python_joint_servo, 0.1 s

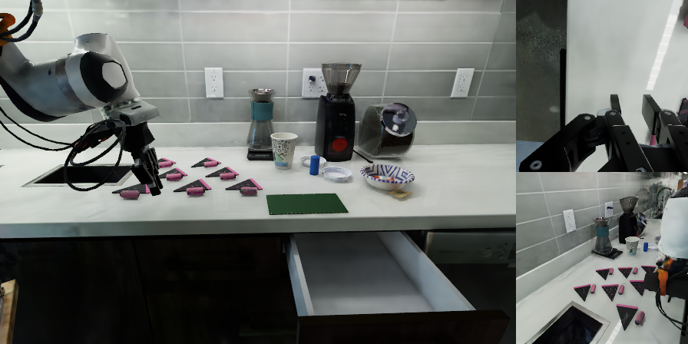R joints 35 -1 -3 -147 -26 151 81, 415 233 53, 20 -10 -98, 45 89 0, 28. Camera 261 -426 351, 53 76 -38, 82 -58 0
arm.servo_j([0.603, -0.016, -0.054, -2.562, -0.449, 2.634, 1.410])
arm.gripper.move(0.028)

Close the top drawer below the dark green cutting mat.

arm.servo_j([0.550, -0.095, -0.123, -2.657, -0.430, 2.708, 1.151])
